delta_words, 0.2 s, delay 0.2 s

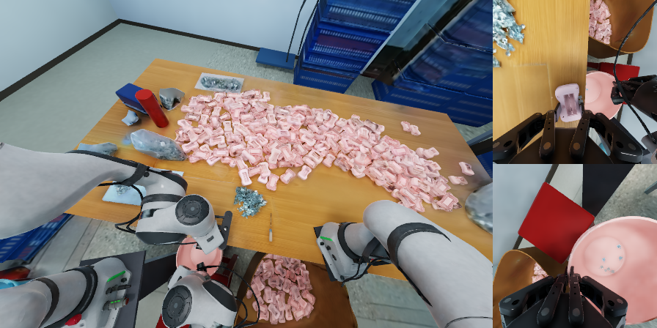R -108 783 -169, 3 100 -8, -34 9 93, 7. L -112 681 13, -5 99 -11, -15 -12 -98, 47. Camera 699, 7 89 45, 100 -8 0

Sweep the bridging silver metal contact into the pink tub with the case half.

R right 0 tipaway 0 close 7 L right 4 up 5 near 18 ccw 1 tipright 1
